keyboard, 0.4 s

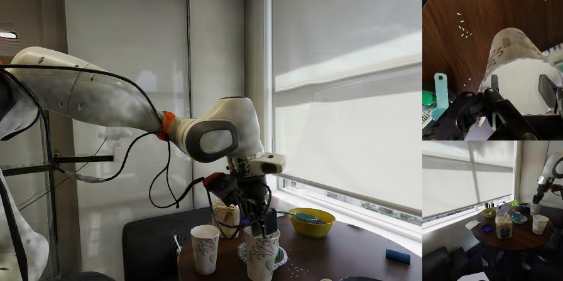R 122 273 564, 20 98 8, -33 -1 95, 52. Camera 424, 0 6 100, 100 1 0

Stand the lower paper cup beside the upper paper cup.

> a45 f12 w1
